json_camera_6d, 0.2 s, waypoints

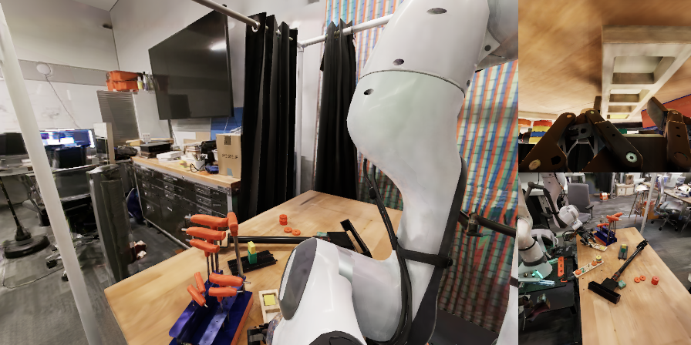R 41 351 474, -8 52 85, -99 5 -12, 53. Camera 474, -2 -97 -24
{"arm": {"position": [0.041, 0.351, 0.474], "rotation": [0.109, 0.852, -0.512, -0.991, 0.054, -0.121], "gripper": 0.053}}

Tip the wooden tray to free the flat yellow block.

{"arm": {"position": [0.042, 0.329, 0.469], "rotation": [0.110, 0.848, -0.519, -0.991, 0.055, -0.121], "gripper": 0.013}}
